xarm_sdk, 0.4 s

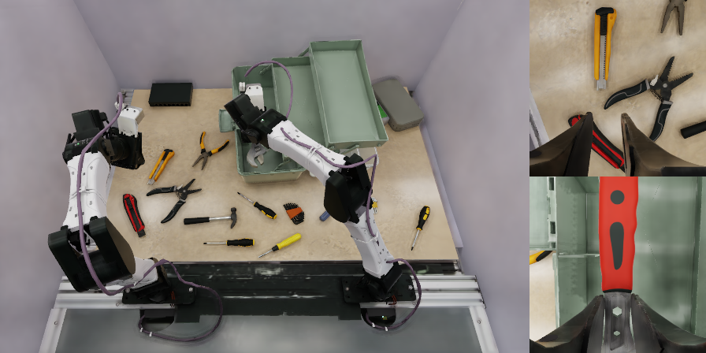R 446 39 158, 72 3 -69, 8 -100 4, 23. L 337 377 184, 61 -17 -77, -27 -96 0, 28. Camera -161 15 972, 48 -1 -88, -1 -100 0
right.set_servo_cartesian([445.8, 39.1, 158.0, 177.1, -46.2, 6.8])
right.set_gripper_position(215)
left.set_servo_cartesian([336.9, 377.1, 183.9, -179.8, -39.4, -15.6])
left.set_gripper_position(255)

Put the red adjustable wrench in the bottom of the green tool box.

right.set_servo_cartesian([456.7, 44.9, 105.8, 180.5, -49.2, 4.7])
right.set_gripper_position(0)
left.set_servo_cartesian([336.8, 377.1, 183.9, -179.8, -39.4, -15.6])
left.set_gripper_position(258)
